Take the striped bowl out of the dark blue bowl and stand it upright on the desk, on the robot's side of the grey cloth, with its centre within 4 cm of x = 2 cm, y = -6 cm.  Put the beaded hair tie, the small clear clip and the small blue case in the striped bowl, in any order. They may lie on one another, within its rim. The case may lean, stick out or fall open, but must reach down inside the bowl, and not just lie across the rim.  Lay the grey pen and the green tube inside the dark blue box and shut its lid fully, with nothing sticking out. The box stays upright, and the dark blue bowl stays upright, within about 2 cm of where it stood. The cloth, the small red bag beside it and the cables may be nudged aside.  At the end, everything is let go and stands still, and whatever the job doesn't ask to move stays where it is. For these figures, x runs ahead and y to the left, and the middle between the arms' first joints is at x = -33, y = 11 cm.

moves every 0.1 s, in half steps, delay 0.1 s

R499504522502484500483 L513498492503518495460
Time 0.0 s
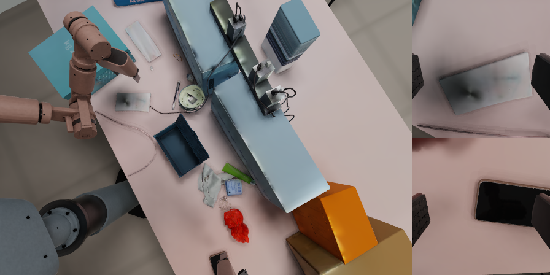C584 R516699150501600499544498410082e485665113 L413701336498600501594502465083e387668295

R493510548502466500483 L526498486507536493460
R491512574502450500493 L539498478508556489481
R490514593504438499500e512478525 L548496472510570484493
R489516599506434499500e514474526 L552494472512572484500
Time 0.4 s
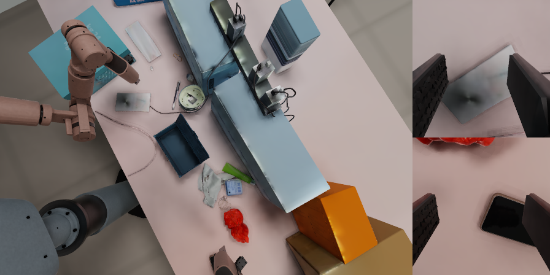C584 R515701163502600501571500429066e486663117 L422700331509599505572497431043e386671294

R491516599506432497500 L554496472512572484500
R489516601504432497500 L552496470512572484500
R489514601504434499500 L552496470512572484500e505502467
R489512591504442499500 L554496468510572484500e510498462
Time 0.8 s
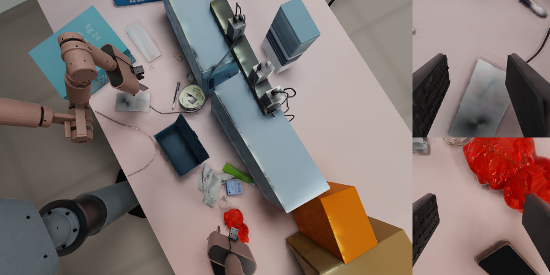C584 R515705183501600505596500473066e488658125 L434699325525597505522499402042e383673292

R490512580504448499500 L554494468510572484500
R489508560504460499500 L554494468509572482500
R490504544502472500500 L554494468509572482500
R494502525500486500500 L552496470512572484500e478506558
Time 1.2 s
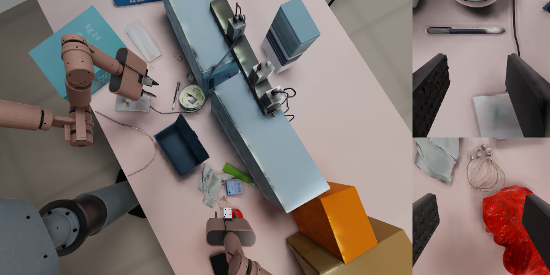C584 R513707196499600507600500503066e488654132 L446697318538592493468506406042e383673292

R496502511 L552496472512572484500e478500570
R495502505 L543498477510566486500
R494500503 L537498480508556489500
R494500503 L530498485507542491500
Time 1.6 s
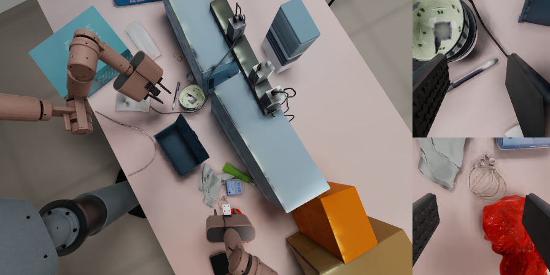C584 R513707197499600507600501505066e488654134 L457696311542589480427519434042e381673302

R494502503 L521498491505530495500e496488537
L510500497504514497500e494494527
L501502504
L499504504
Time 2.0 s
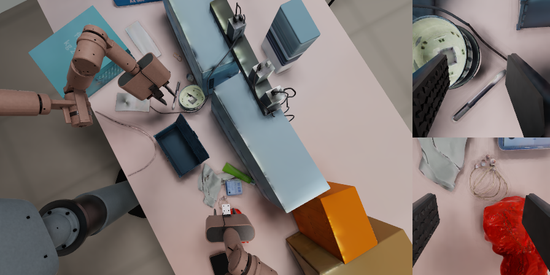C584 R513707198499600507600501505066e488654134 L460695310542588476420523445042e380671307

L498504502
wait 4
R505522503500490500494 L514524502
R509546509500482500494 L529546504
R509562509500480500500 L531562501
R509568509500476500500 L532566497
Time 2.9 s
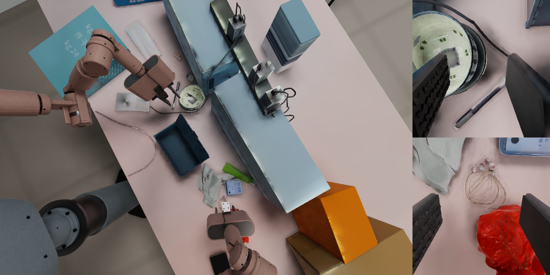C584 R514715199499600508599500517061e487655134 L465703310542588476420523445042e379672307

R505560505500486500500 L527556492
R500550502 L521548489e491506507
R500538500 L511524492e490502514
R500526500 L500508498
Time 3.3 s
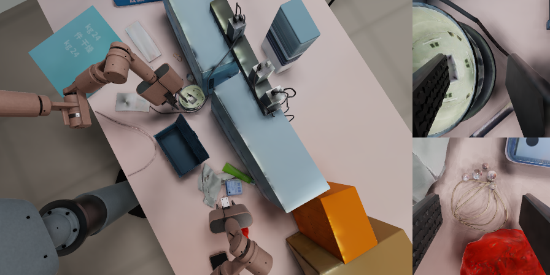C584 R515726200498600507597500523061e485658133 L469713309542588476420523445042e378674306

R498512500
R498504500
hold
hold
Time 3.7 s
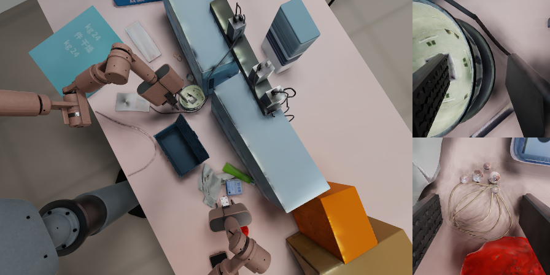C584 R515727200498600508597500523061e484659133 L469713309542588477420523445042e377674307

hold
R502502498
R502504498
R500504498
R500504498
R502504498
R502504498
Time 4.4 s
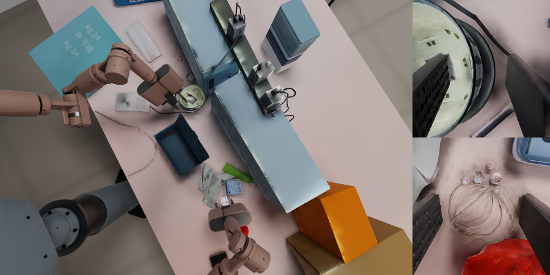C584 R515728200498600508597500523061e484659133 L469713309542588477420523445042e377674307

R500504500
R500504500
R500500500
hold
R500500500
R498498500
R498496498
hold
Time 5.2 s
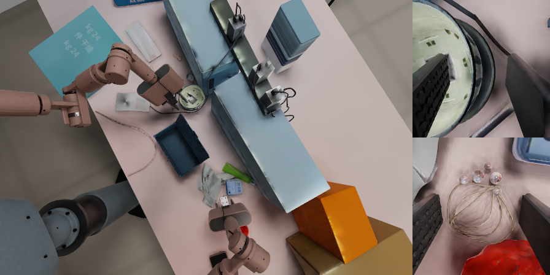C584 R515728200498600508597500523061e484659133 L469713309542588477420523445042e377674307

hold
hold
hold
R502498500500500500476 L500498500500500500460
R502498500500500500476 L500498500500500500460
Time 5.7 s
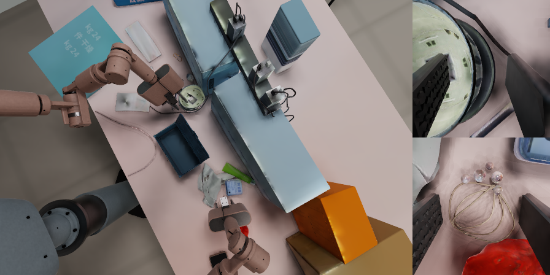C584 R515728200498600508597500523052e484659133 L469713309542588477420523445017e377674307

R500500500500500500486 L500500500500500500484
R500500500500500500487 L500500500500500500494
R500498500500500500488 L500500500500500500494
R500500500500500500488 L500500500500500500494
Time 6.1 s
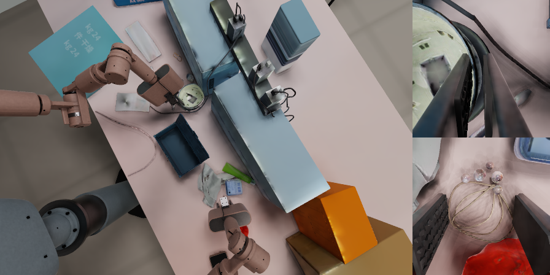C584 R515728200498600507597500523050e484659133 L469713309541588476420523444008e377673307

hold
L496470503
L493440505
L477416506500506500494
L458402502500514500494
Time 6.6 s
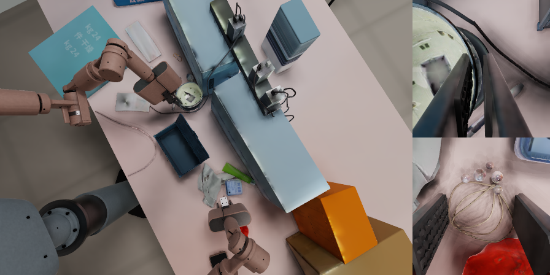C584 R515728200498600507597500523050e484659133 L466703309540588475419522446008e379671310

L426426493500538500494
L401456485502562498494
L392472480500566500494
L393480474500566502494
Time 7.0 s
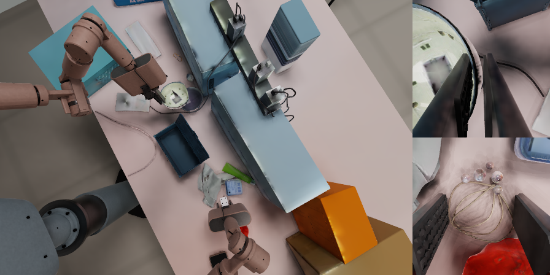C584 R515728200498600507597500523050e484659133 L447691305528588462404522482007e378667316

L421486445500552500494
L449490419500538500494
L488494395500524500494
L519500384500510500494e527510451
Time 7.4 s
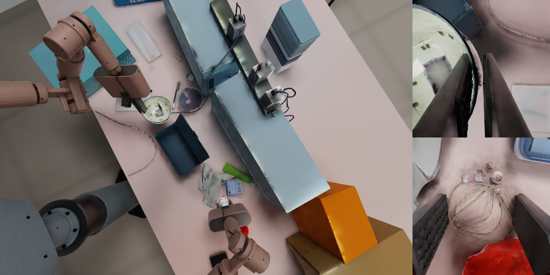C584 R515728200498600507597500523050e484659133 L435689291515589456403522510007e379668315

L530500378500506498494e527506451
L530502380500506500494
L532502380500508500494
L532502378498508498494
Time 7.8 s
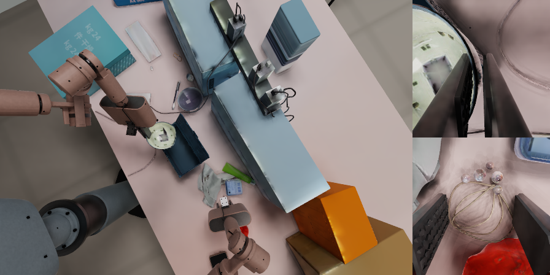C584 R515728200498600507597500523050e484659133 L442689266514589456404522514007e385668304

L532502378498506500494e529488463
L532500378500506500494e530478473
L531502382502506500494
L531500382500506500494
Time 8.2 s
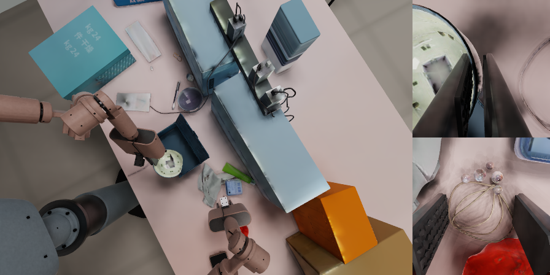C584 R515728200498600507597500523050e484659133 L449690241512588455404522517007e392665294

L530504380500506498494e534470458
L530508380500506498494e533464467
L524530389500508500495
L519550396
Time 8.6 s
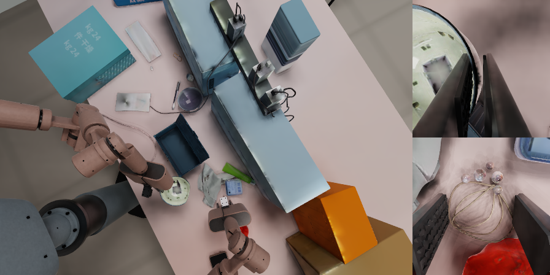C584 R515728200498600507597500523050e484659133 L455693216511588454405523521007e397661285

L510566418
L499578441e492512485
L494578462
L492572475
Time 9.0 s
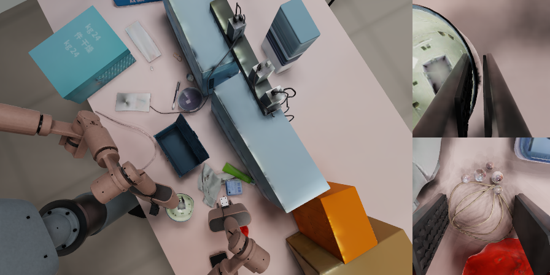C584 R515728200498600507597500523050e484659133 L456708202510588454405523523007e397662280

L493560483
L492550487
L495534493
L497524494
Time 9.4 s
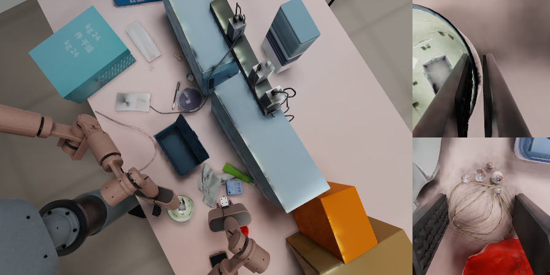C584 R515728200498600507597500523050e484659133 L455718199510588454405522522007e394666278

L497512496
Le495506491
Le497504490
hold
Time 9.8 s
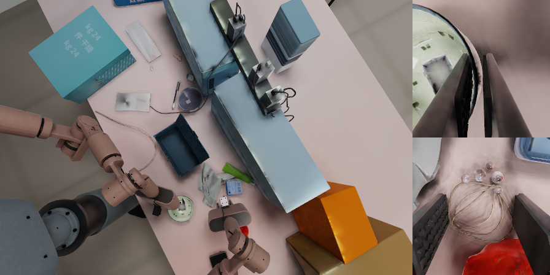C584 R515728200498600507597500523050e484659133 L455719199511588454405523523007e393668278

hold
hold
L500500500500500500530
L500500500500502500530
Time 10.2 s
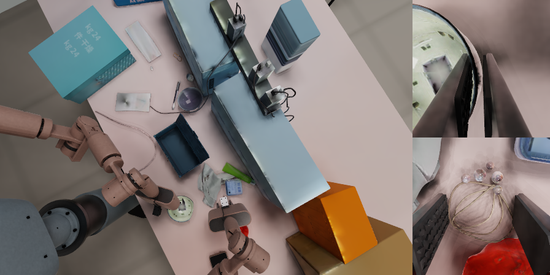C584 R515728200498600507597500523050e484659133 L455719199511588454405523522023e393668277

L500498500500502500513
hold
L498472514
L494446529
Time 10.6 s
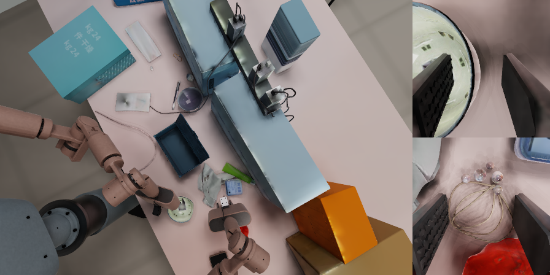C584 R515728200498600507597500523050e484659133 L454717200509588454405522523036e393667279

L493428558502496500500
L493424584505490503500
L496442606507482507500
L496462620507476509500
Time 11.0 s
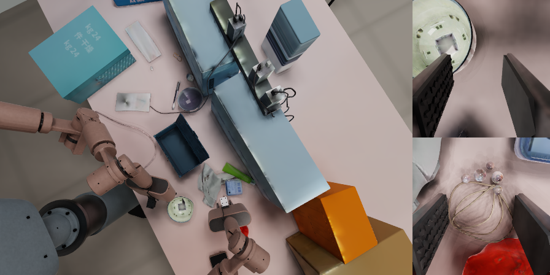C584 R515728200498600507597500523050e484659133 L453703216511590457403519516036e394664287

L499470626507476509500
L497472626510476511500
L497474626510474511500e500470577
L497474624509474509500e496468580
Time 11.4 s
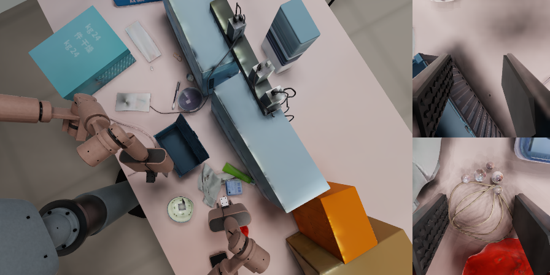C584 R515728200498600507597500523050e484659133 L452698241510593464401510497036e393661300

L491480629509476509500
L487484627509478509500
R494476511 L481494626509478509500
R487454522 L476502625511480506500
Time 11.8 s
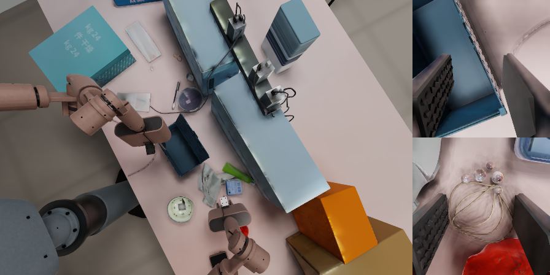C584 R514727199498600506597500523050e485658134 L449695268510596472402505481036e390657314

R490420514 L473508626511482506500
R496394501 L470510624509482507500
R467406493 L468510624509482507500
R432428490502500500490 L468510624509482507500
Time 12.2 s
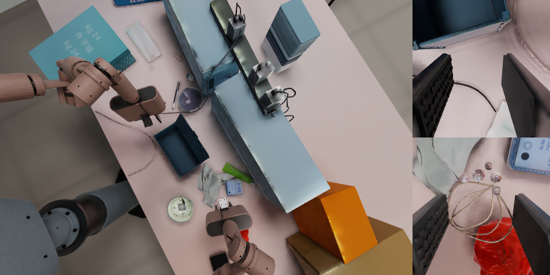C584 R511708201499600507598500522050e486655136 L443697293508598481405502468036e382656326

R405462486504498499490 L468512624509480507500
R391486488 L468512624511480506500
R385498489502498502490 L470516624511482506500e463496534
R385500489502498502490 L472520624509482507500e464496530
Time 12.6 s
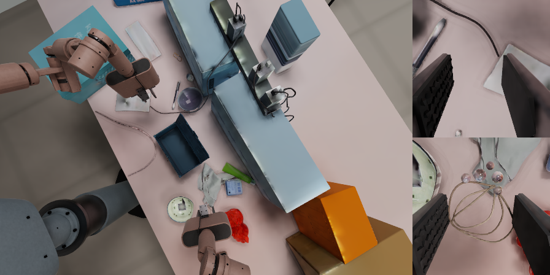C584 R489703198498600509598500521050e482661134 L437699319507599489410501456036e374654336

R398524491 L474526621509480507500
R410548495504496501490 L474532621509480507500
R443562497e473538472 L476532609509482507500
R469568497e485526468 L481528600509484505500
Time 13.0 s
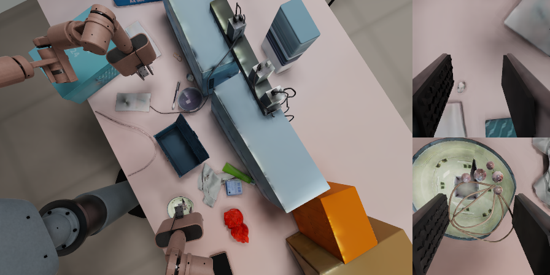C584 R470711198497599512597500524050e475669133 L432706344502600496417500444036e367653342

R485556496 L487520575507488503500
R491540497 L488516552505490503500
R496520499 L494508525
R498506498 L499500506
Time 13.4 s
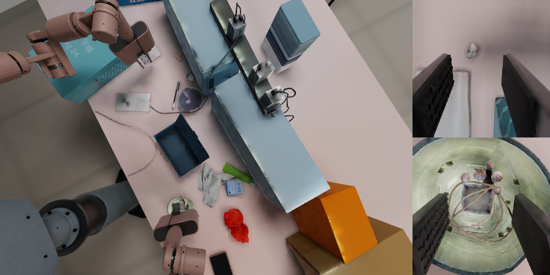C584 R468719197497599511597500523049e473673129 L429710355500600500422500438036e365651345

hold
hold
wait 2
R500500500500500500514
R500500500500500500507
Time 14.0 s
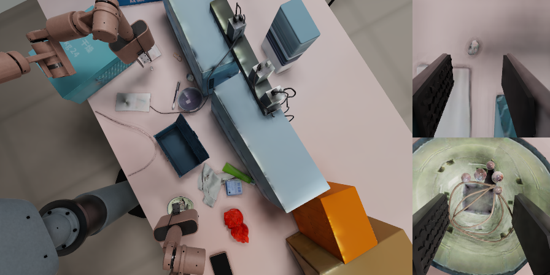C584 R468719197497599511597500523056e472673128 L429709355500600500422500438036e365651345

R500498500
hold
R500470500
R500440500e532464522
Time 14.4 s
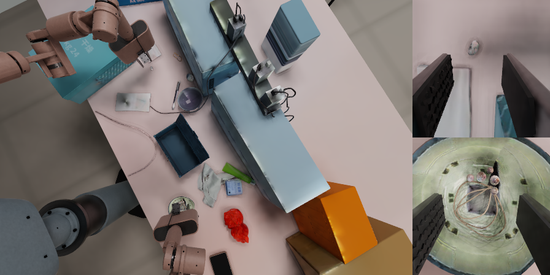C584 R469718196497599510597500523056e474671130 L429709355500600500422500438036e365651345

R526420514498502498500e546442536
R555408526497504494500
R583444538497506492500
R603482549497508492500
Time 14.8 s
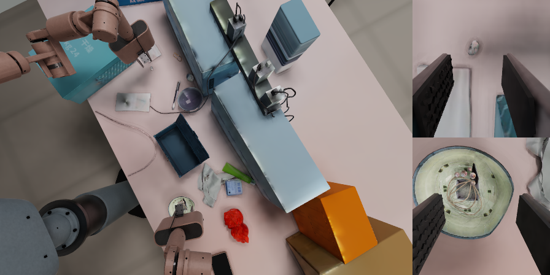C584 R478702202500600509598498521056e481660137 L429709355500600500422500438036e365651345

R611500552497512492500 L503520504500514500500
R611506550495512493500 L505542507500528500500
R609506550495510493500 L503554508500528500500
R609506550495510495500 L501560506500528500500
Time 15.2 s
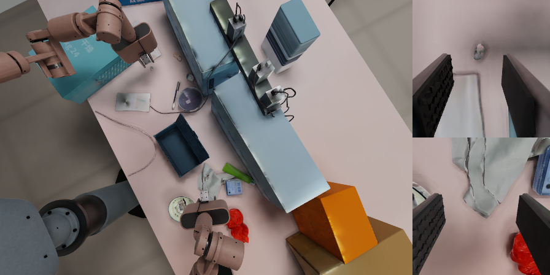C584 R502704212505600505599494514056e485649145 L431716356501600500413501451036e364652345

R598506548495510495500 L501554504500516502500
R587504541495510495500 L498544502
R566500533497506494500 L498532500
R546498525 L498522498
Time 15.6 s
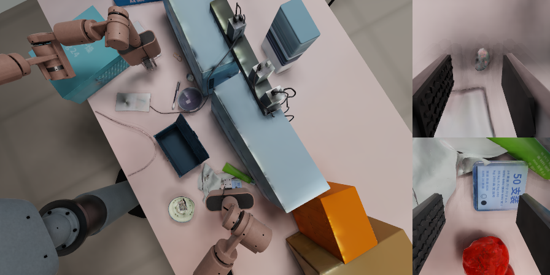C584 R521706220510599501599490508056e485638155 L431725357500600500410500457036e363654344

R522498515 L500512500
R503496506 L500504500
hold
hold
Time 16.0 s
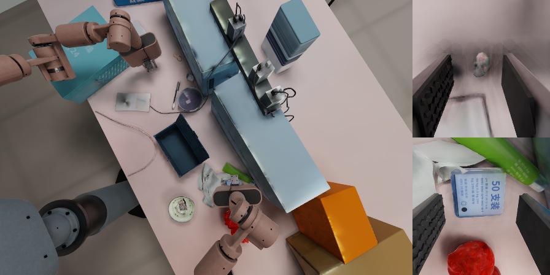C584 R524706222510599501599489508056e484633159 L431727357500600500410500457036e363655343

hold
L500502500
L500504500
L500506500
L500506500
L498506500
L500506500
L500506498
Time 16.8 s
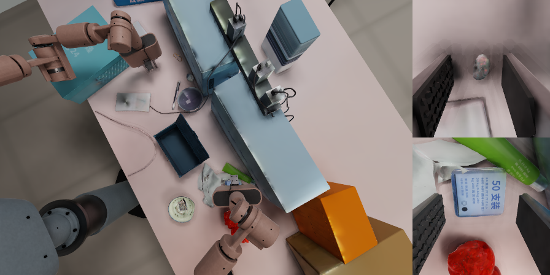C584 R524706222511599501599489508056e484633159 L431728357500600500410500457036e363655343

L500504500
L498506500
L500506500
L500504500
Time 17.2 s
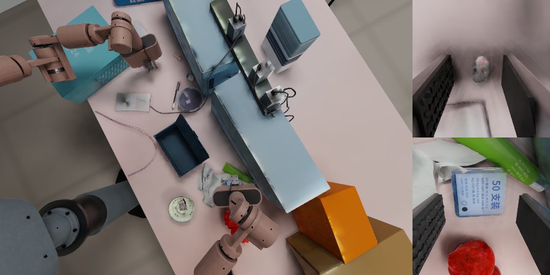C584 R524706222510599501599489508056e484633159 L431729357500600500410500457036e363655343

L500500500
hold
L500500498
L498498498
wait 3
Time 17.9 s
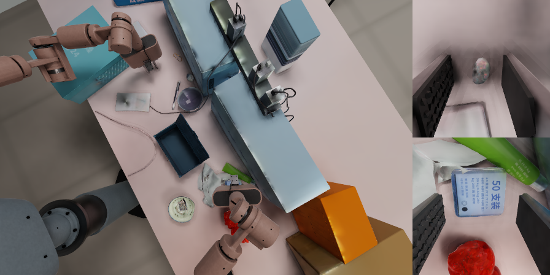C584 R524706222510599501599489508056e484634159 L431729357500600500409500458036e363656343

hold
R503520495500500500526 L500498500500500500465
R507540493500500500526 L500498500500500500465
R509552491500500500508 L500500500500500500489
R506554489 L500500500500500500490
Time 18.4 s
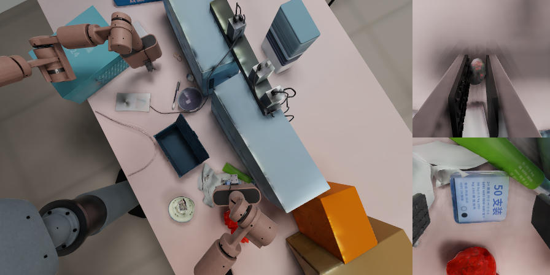C584 R524712222510599502599490508082e483636158 L431729357501600500409500458012e363656343

R505554491 L500500500500500500490
R503554495 L500500500500500500490
R500546498
R498536498
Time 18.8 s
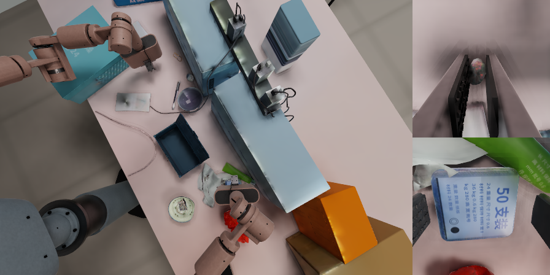C584 R525722220510599502599489508082e482640157 L431729357501600500409500458012e363656343

R498526498
R500518500
R500510500
hold
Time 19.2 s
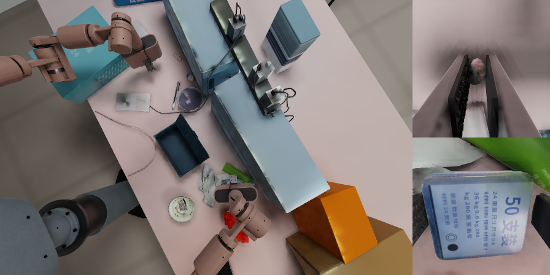C584 R525726220510599502599490509082e481641158 L431729357501600500409500458012e363656343

hold
hold
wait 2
R500500498500500500477 L501470494
R500498498500500500477 L502442488
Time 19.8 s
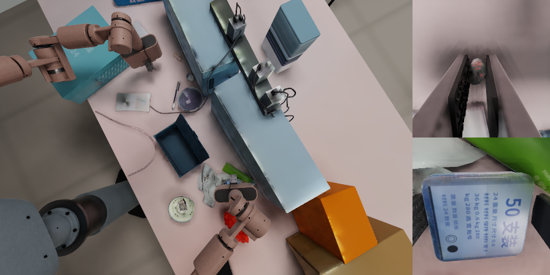C584 R525726221510599502599490509071e481641158 L430727356500600500409500458011e363655343

R500498500500500500488 L504414475
R500500500500500500489 L505394465
R500500500500500500489 L513404439496502499490
L520420416493502497490
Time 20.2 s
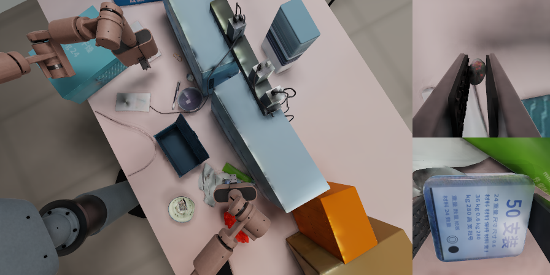C584 R525726221510599502599489509071e481641158 L431708349500600499410499457011e367651343

L525446395491502497490
L529470384490504498490e549520450
L530482380490504498490e550526442
L528486378488502498490
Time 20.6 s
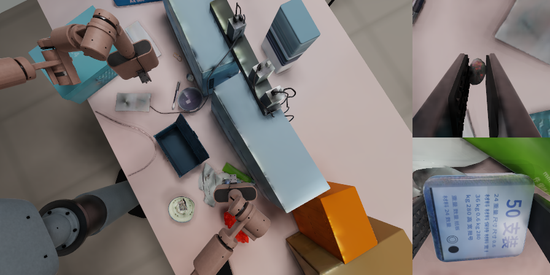C584 R525726221510599502599489509071e481641158 L437699326501600492409498458011e376652336

L528486378488504498490
L528486378490504498490
L528486376490504498490
L526486377490504498490
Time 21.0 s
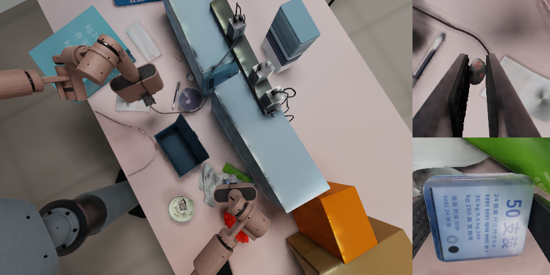C584 R525726221510599502599489509071e481641158 L442696301503599484409496458011e385655324

L526486379490504498490
L528486378490504498490e539508425
L530492378487504496490e532508428
L530498376485506496490
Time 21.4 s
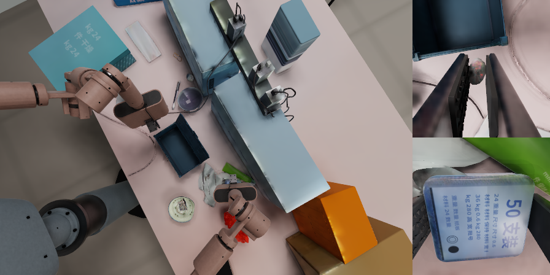C584 R525726221510599502599489509071e481641158 L449694272504597475408494461011e392658309

L528506378485508494490
L530510378485508492490
L530512380485508492490e509504466
L530512380484508490490e511498476
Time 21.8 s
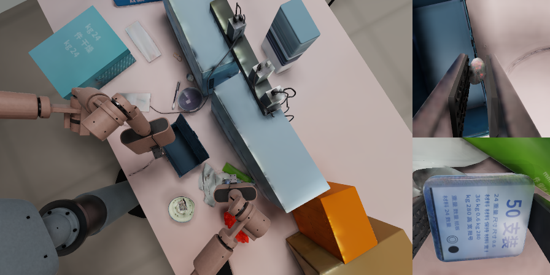C584 R525726221510599502599489509071e481641158 L455696250508593465406495466011e395659299

L529514384486508490490
L529514382485508492490
L528516380485508492490
L530516380485508492490e513492468
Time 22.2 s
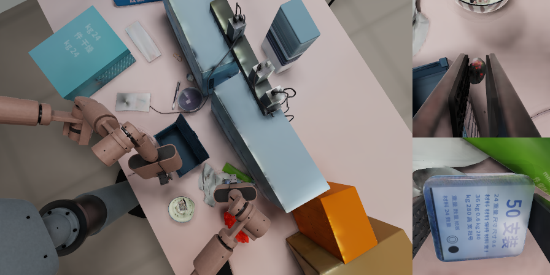C584 R525726221510599502599489509071e481641158 L461699226512588455404498472011e397660291

L527532387485508492490e510494472
L523552399489508494490
L515568423493504497490
L509578442
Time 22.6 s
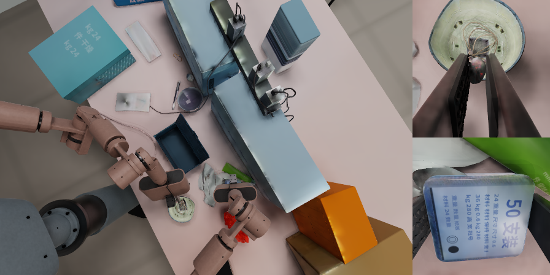C584 R525726221510599502599489509071e481641158 L467708204513583446403500477011e398660283

L504564461
L501548480
L500524490
L500506498
